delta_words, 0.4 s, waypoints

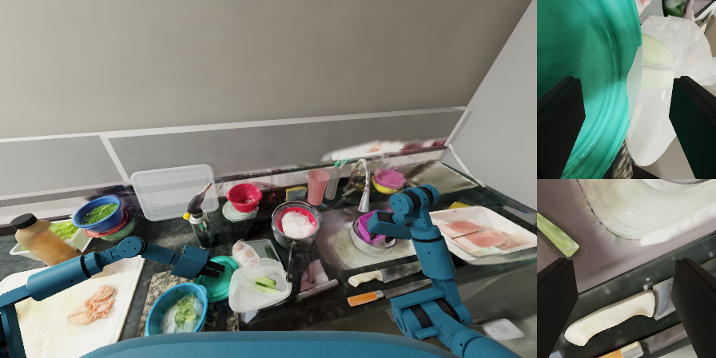R 448 603 452, 6 97 25, 97 0 -22, 50. L -181 689 359, 84 54 2, 54 -84 1, 44. Base. Camera 763, 1 58 81, 100 -1 0

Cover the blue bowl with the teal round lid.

R right 0 tipaway 0 open 1 L right 1 down 2 near 1 tipaway 0 open 1
